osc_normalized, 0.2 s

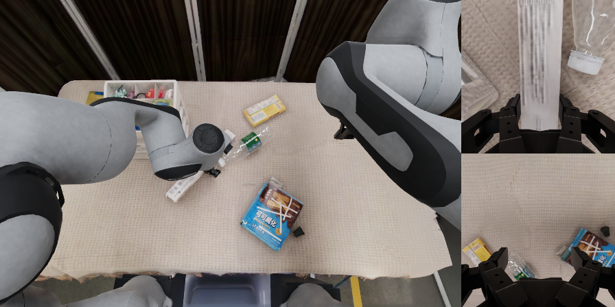R 464 -259 297, -2 -1 -100, -100 -1 2, 78. L 420 105 34, 13 17 -98, -59 -77 -22, 43. Camera 150 -12 841, 37 2 -93, 5 -100 0

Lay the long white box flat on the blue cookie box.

[0.000, 0.000, 0.000, 0.000, 0.000, 0.000, -0.84, 0.001, -0.005, 0.027, 0.000, 0.000, 0.000, 0.01]
